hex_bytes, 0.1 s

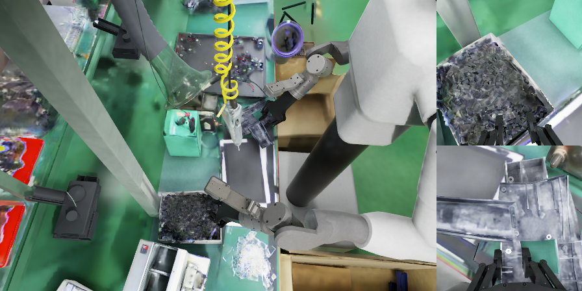R 167 860 535, -59 74 -33, -49 -1 87, 24. L -11 796 212, -60 72 34, 50 1 87, 29. Camera 893, 0 89 46, 100 0 0

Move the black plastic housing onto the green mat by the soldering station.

7FB8457EC75A7F689DFFF85E7BC84987B7DC77E9C2
